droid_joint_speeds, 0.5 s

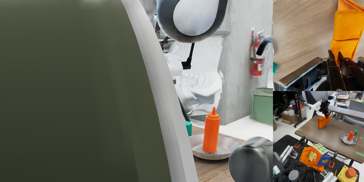R joints -4 27 12 -121 -51 158 78, 625 92 136, 32 -16 -93, 43 90 -1, 9. Camera -3 577 370, 75 -63 -23, -64 -77 0

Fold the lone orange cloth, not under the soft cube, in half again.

[0.16, 0.24, 0.00, 0.29, 0.03, -0.10, 0.07, 1.00]
